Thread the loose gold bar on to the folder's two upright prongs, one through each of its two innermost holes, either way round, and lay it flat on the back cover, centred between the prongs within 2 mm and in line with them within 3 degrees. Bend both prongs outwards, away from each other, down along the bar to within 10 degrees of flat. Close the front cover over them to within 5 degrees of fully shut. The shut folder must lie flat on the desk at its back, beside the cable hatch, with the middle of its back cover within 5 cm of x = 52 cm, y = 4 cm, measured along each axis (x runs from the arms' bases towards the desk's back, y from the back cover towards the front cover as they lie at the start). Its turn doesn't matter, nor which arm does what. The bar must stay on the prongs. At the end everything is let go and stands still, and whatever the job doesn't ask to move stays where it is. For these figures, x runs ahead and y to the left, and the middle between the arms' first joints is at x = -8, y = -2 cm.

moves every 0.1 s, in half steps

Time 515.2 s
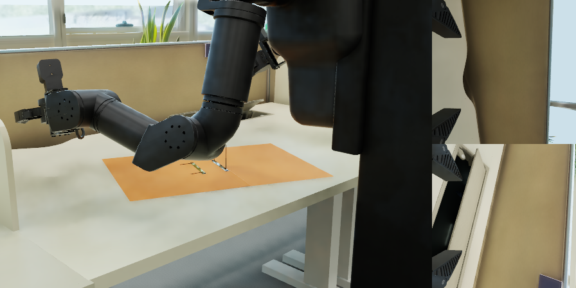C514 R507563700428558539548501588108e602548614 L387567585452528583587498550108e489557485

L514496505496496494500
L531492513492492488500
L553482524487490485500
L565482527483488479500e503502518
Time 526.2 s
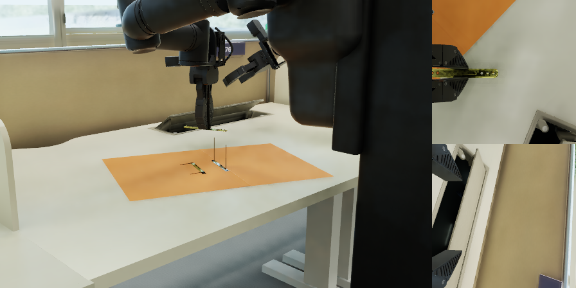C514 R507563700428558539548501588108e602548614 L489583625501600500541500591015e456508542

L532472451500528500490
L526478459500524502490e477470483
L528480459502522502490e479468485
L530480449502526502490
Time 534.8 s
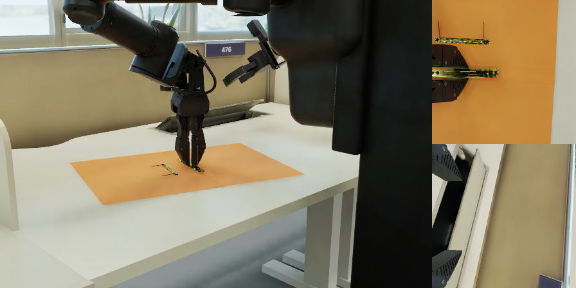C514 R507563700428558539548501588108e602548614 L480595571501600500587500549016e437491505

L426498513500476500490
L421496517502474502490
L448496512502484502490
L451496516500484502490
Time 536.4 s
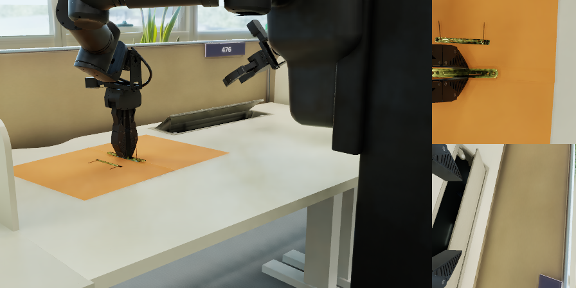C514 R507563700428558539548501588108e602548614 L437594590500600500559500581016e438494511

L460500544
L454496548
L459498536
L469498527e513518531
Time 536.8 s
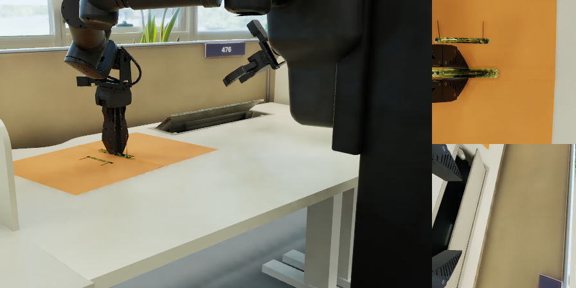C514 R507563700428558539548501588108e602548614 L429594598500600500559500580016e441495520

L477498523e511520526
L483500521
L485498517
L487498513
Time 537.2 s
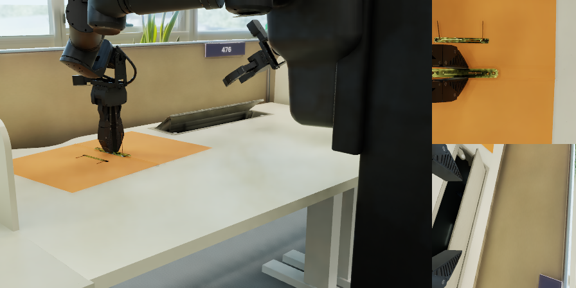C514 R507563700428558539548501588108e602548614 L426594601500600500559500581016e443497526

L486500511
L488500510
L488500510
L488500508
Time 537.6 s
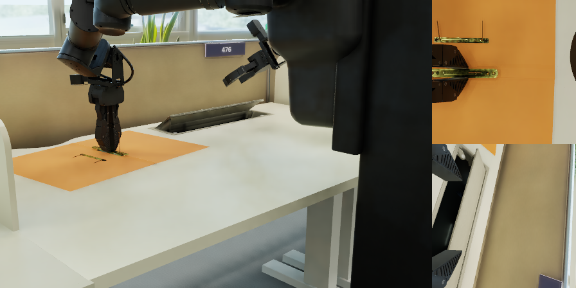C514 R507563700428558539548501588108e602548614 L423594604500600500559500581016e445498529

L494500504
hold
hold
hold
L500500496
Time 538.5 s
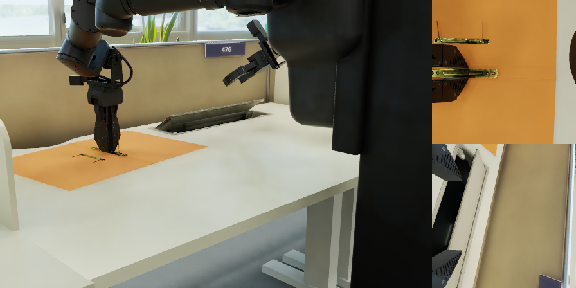C514 R507563700428558539548501588108e602548614 L423595604500600500559500581016e445498530

L500506500
L500504500500500500514
L502502500500502500510
L502502498500502500507
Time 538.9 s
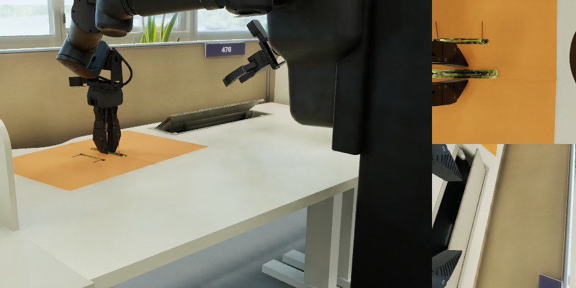C514 R507563700428558539548501588108e602548614 L423595603500600500559500581023e446498530

hold
hold
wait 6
L498490500
L498480500
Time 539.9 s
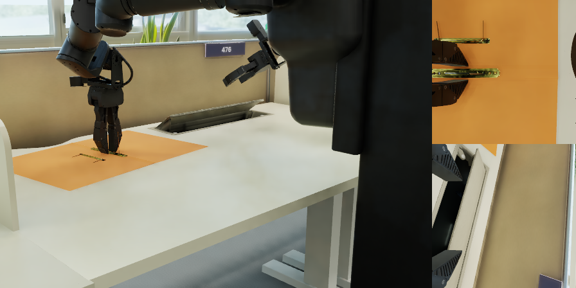C514 R507563700428558539548501588108e602548614 L423595603500600500560500580024e445497530

L500446502500500500484
L502418502502500500483
L496440512504538502488
L496478506502544502500e520494541
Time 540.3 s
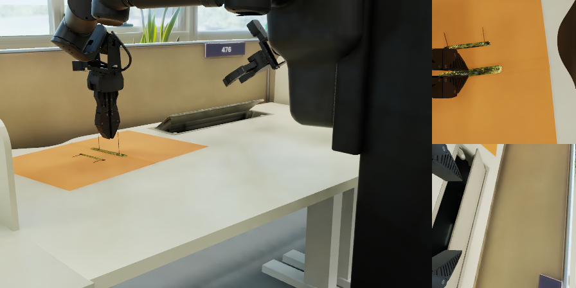C514 R507563700428558539548501588108e602548614 L424584603500600500572500570007e445492531

L498492500498560500500e539486568
L496500502500590498500
L504490502498614498500e528438547
L496486492496634500500e509432514
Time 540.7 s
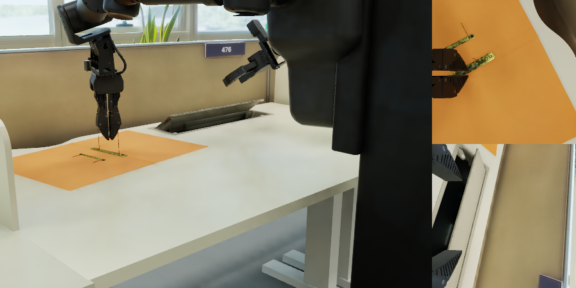C514 R507563700428558539548501588108e602548614 L423586606499600504593499537007e449489538

L497484484492658502500e494432492
L507482480488674500500e487438477
L519486469484686501500e481448467
L526504455478644499515e485472475
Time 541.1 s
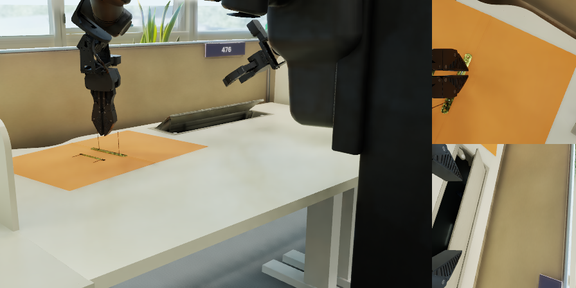C514 R507563700428558539548501588108e602548614 L421584609498600508593504464008e448483536

L528526445476590499515e491496486
L515540465486532499535
L504540492498504498528
L500538500500500500540
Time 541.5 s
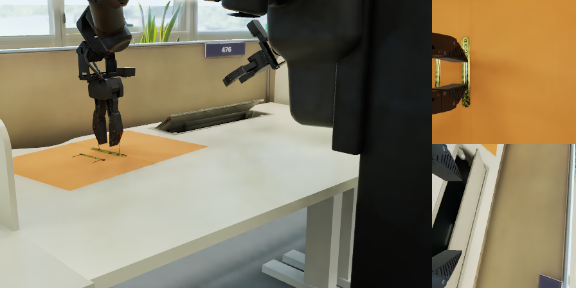C514 R507563700428558539548501588108e602548614 L424591603500600499580499440042e447484535

L500534502502500500531
L500528506502500500540
L498526504500500500532
L500522506500500500537
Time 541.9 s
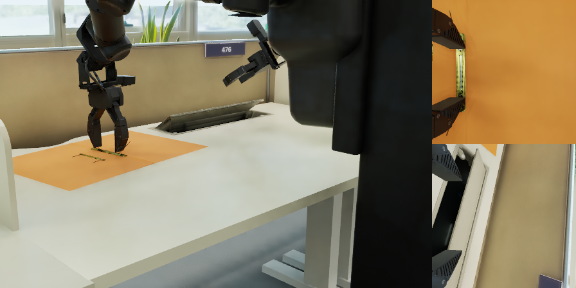C514 R507563700428558539548501588108e602548614 L424596603500600500580499440081e448488536

L502520504500500500526
L500518502502500500516
L498516504502500500506e500520496
L498512502
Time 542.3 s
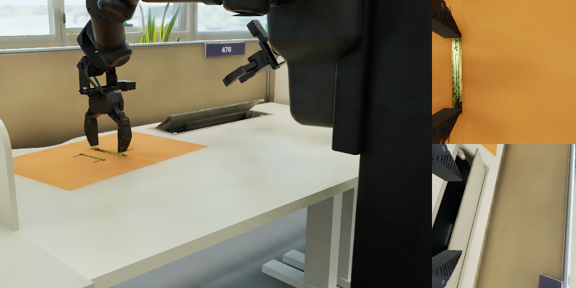C514 R507563700428558539548501588108e602548614 L424600603500600499580500440108e448491537

L504512502
L500508502
L498506504
L498504504
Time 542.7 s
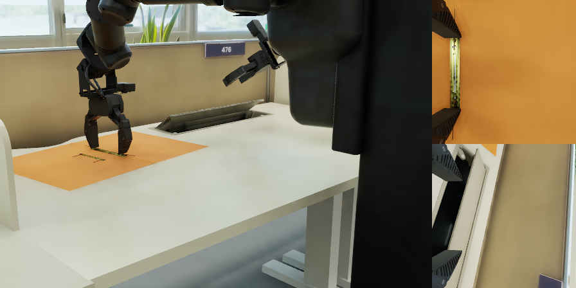C514 R507563700428558539548501588108e602548614 L424601603501600500580499441108e448493537

hold
L502480502
L502458502
L498464504
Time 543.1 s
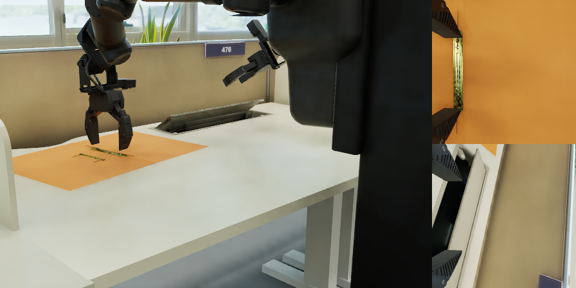C514 R507563700428558539548501588108e602548614 L424597603501600499580499440108e448490536

L496482506
hold
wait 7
R494490490496500496500 L494480488500484500500
R485480481492500494500 L487462475500468498500
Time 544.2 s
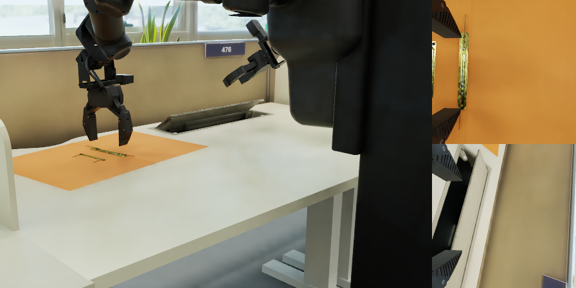C514 R507563698430560538549502587108e600547615 L423594601501600499585499447108e446488534

R464476461490500492500 L479460467502464498500
R456486448488500491500 L478470463502466498500
R460488456492498494500 L485484473502478498500
R462492460492498492495 L483486475502480498493
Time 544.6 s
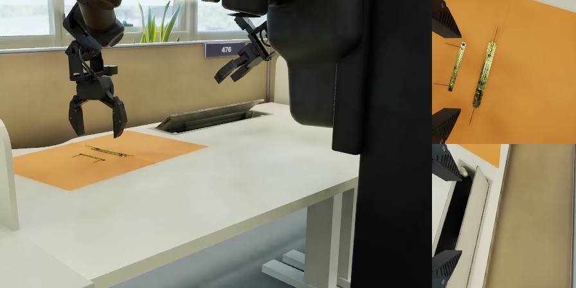C514 R500561689434567533549506587108e592545619 L419589595503600501594497467107e443484527

R460502450488500489495 L480486463500472496493
R468500461490500490500 L481488469500476498494
R472504459486502489481e502452558 L481490471502476500486
R464506443481500487483e480456549 L480490463502472498489
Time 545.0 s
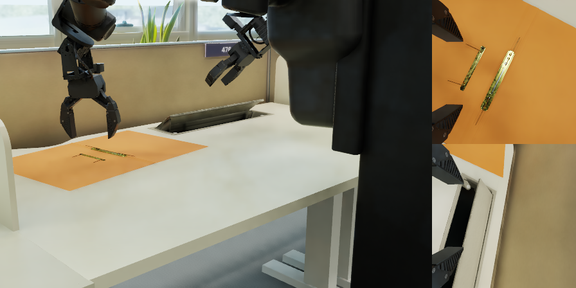C514 R494562683437572529549509587101e592540625 L416587589505600502598496482099e441484522

R468506453486500489486e475468533 L481492469500478498491
R464508453486500489478e461476520 L483492471500478498486
R460514450486500489482 L478492463502470498488e488514462
R464510459490500492487 L477496465500476498491e491514466
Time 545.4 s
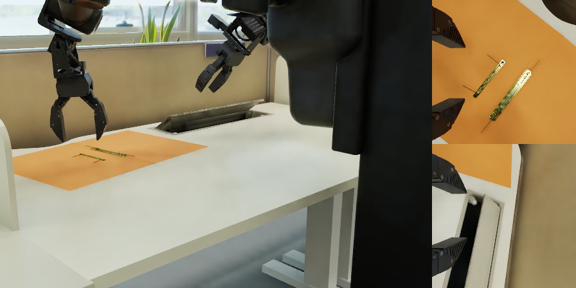C514 R487564672444580521551514585073e583535630 L411584580505600503600494504082e438484515

R464512457488498493478 L487500471500476496486
R462516450486500489482e466478511 L482500461500470496489
R468514457488498491487e483478515 L478500463500476498491
R472518461490498490479 L481502465500476498486
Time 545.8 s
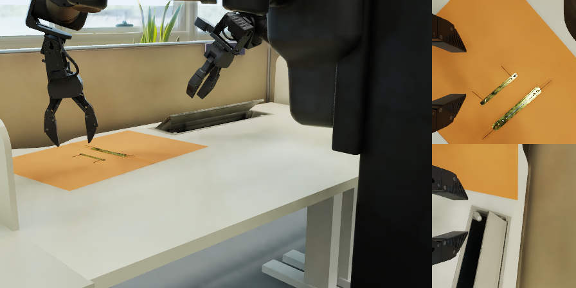C514 R481567663449585513552518584053e577532631 L408584574507600504597492521070e437486510

R466522455488502489482 L478502461502470498488
R466518455488500491487 L476502461500476498491
R468518457488498491479e483474515 L480504463500476498486
R464522453488500489482e481468519 L480504461500470496489
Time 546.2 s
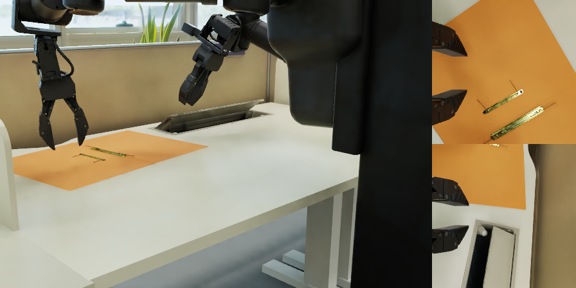C514 R474571654455589505554522581031e570529631 L404583567508599507591490539055e436488504

R477520467494500490487 L478506461500474498492e497496476
R474524463490500490481 L479506465500476498486e497496476
R466530453486500489484 L470506453498470500488
R470522459490498490490e470472505 L476506461500476498491
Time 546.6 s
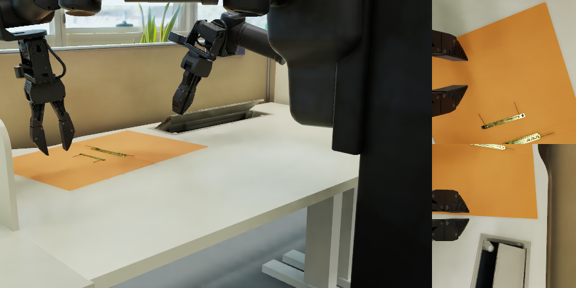C514 R468576645462592497555525580008e563525630 L400584559508599508582488556041e436488498

R472524463490500492490e472468507 L480512461500476498492
R473536467490500488493 L478512459500470498495
R477532467490500490500 L478514459498476498500
R479530473494500494500 L483516467498478498500
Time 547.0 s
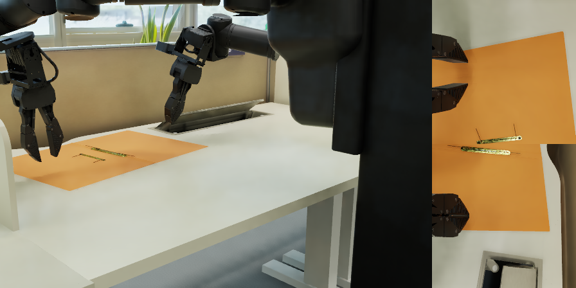C514 R463581639467594491557527578000e557520630 L396586553508599510572487568036e436490494

R483536477496500494500 L485518471500476498500
R485538475496500494500e480486495 L480522463500476498500
R487522485e490486502 L489516474500484498500e500498488
R498520498 L493518482498492500500e500496498
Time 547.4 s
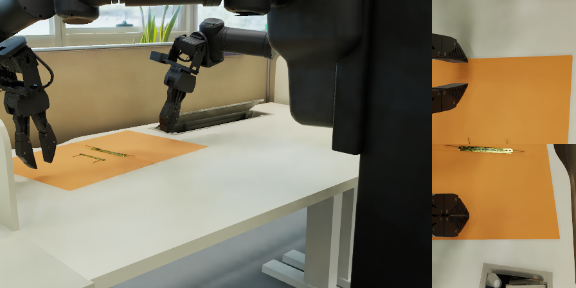C514 R460588634469594488557528577000e553518628 L394589548509599512561485578036e436491490

R498522498 L491522482
R500522500 L496522488498498500500
R500520496 L496520488498496498500
R500514498 L498516490
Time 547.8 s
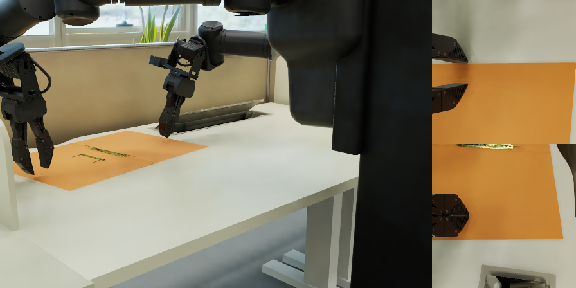C514 R459591634469595489558528577000e553518628 L393592547509599512559485579036e436492491

R500514498 L498516492
R500514498e502492508 L500518494
R502512500e504492508 L500514496
R504508506 L500512494
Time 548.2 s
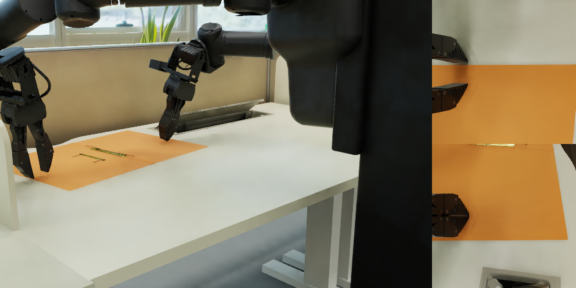C514 R459594634470595488558528577000e553518629 L393594546509599512559485579036e436492491

R500506504 L500512496
R500506502 L500512494
R500506502 L500510496
L500508496
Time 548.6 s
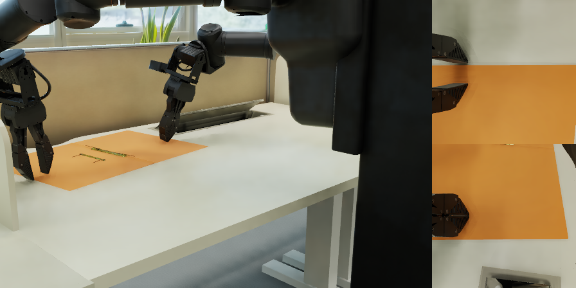C514 R459595634470595488558528577000e553518629 L393595546509599512559485579036e436493492

L500506496
L500506494
L500506496
L500504496
L500502496
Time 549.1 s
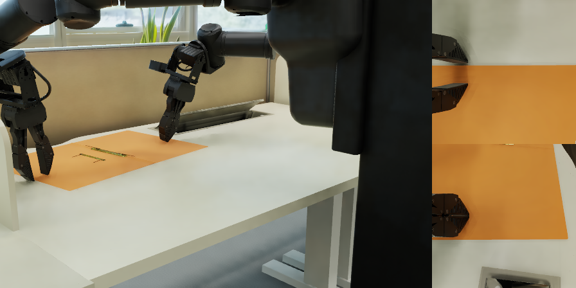C514 R459595634470595488558528577000e553518628 L393595546509599511559486579036e436493492

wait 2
R500502500 L502500500
R500506500 L502498502
R502506500 L504498506
R504504500 L504500508
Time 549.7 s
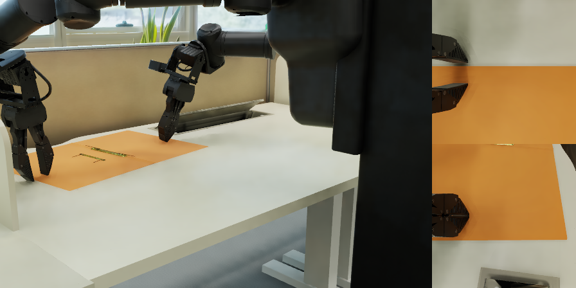C514 R459595634469594488558528577000e553517628 L393595546508599511559486580036e436493492

R504504500 L506500510
R504504500 L506500510
R504504500 L506498510
R504504500e504492508 L504498510
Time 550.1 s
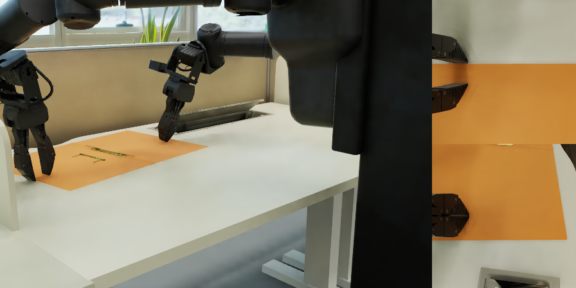C514 R459595634469594488558528577000e553517628 L393596547508599511559486580036e436493492

R504504500e504490510 L504494508
R504504500 L502490506
R504504500 L502482506508500496500
R504504500 L502474506512498494500
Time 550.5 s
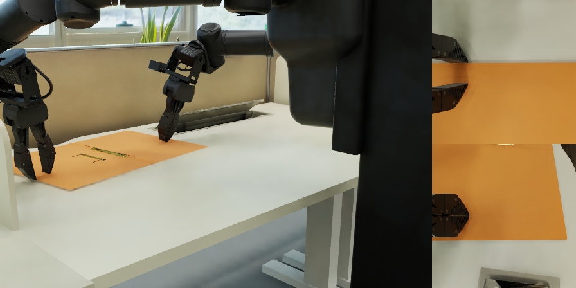C514 R459595634469594489558528577000e553516630 L394595547509599512559485579036e436493491

R504504500 L502462506517498487500
R504504500 L500454508523500485500
R504504500 L494446504525498485500
R504504500 L496440506527498481500
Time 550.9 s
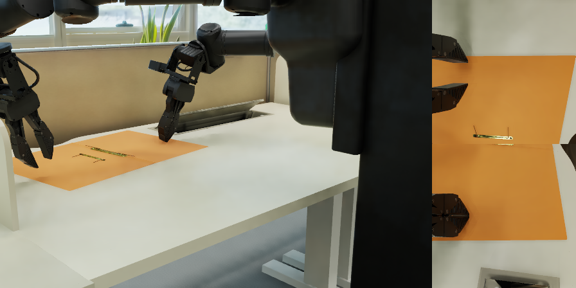C514 R459595634469594489558528577000e553516630 L395585548522593529555464575036e436491489

R504504500 L498430510527498481500
R504504500 L503426514525500483500
R504504500e504490508 L502448510516500491500
R504504500e504490510 L505452514512496498500
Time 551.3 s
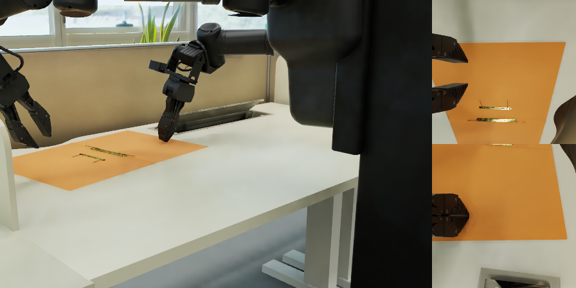C514 R459595634469594488558529576000e554515630 L395575549530586541551449569036e436488489

R506504502 L515438523518494495500
R506504500 L515434525520496497500
R506504500 L519440531516496501500
R506504500 L523442535514494503500
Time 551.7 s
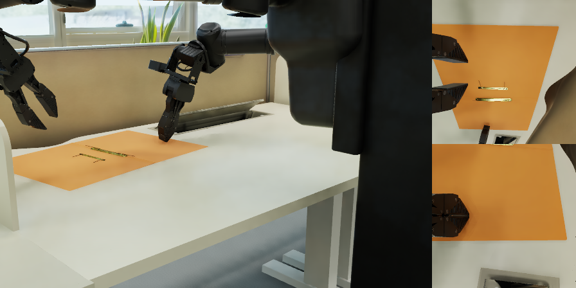C514 R459595634469594489558528577000e554515631 L400562554529580552547440565036e437486479

R504504500 L521446533512494506500
R504504500 L515464521508496504500
R504504500 L513472519504498504500e507488478
R504504500 L513474519502498506500e507488480
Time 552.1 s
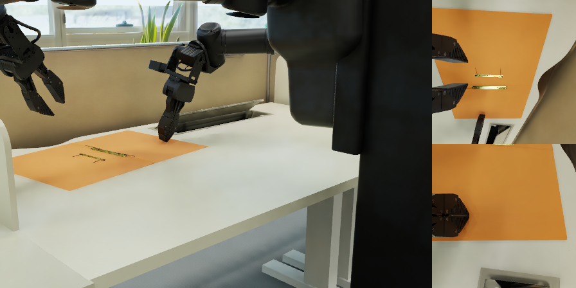C514 R459595634469594488558528577000e554515631 L402556559525578557546439564036e439485472

R504504500 L513478517500498506500
R504504500 L513482513500498504500
R504504500e502490506 L511484514502500504500
R504504500e502490508 L508484512502500504500
